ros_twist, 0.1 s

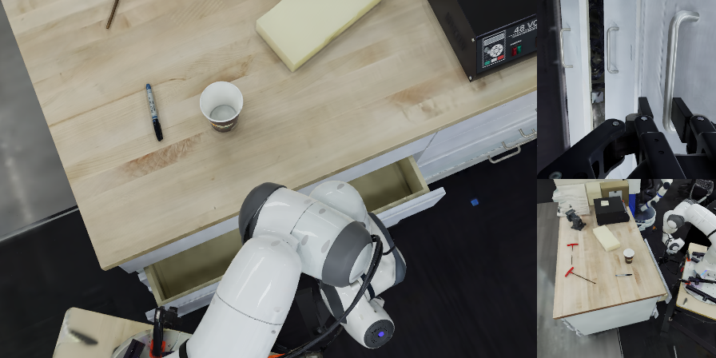R 353 -147 -254, 40 41 -82, 66 49 57, 24. Camera 92 -89 1525, 25 6 -97, 23 -97 0

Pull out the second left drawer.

twist: {linear: {x: -0.006, y: -0.001, z: 0.051}, angular: {x: 0.00, y: 0.00, z: 0.00}}
gripper: {position: 0.024}
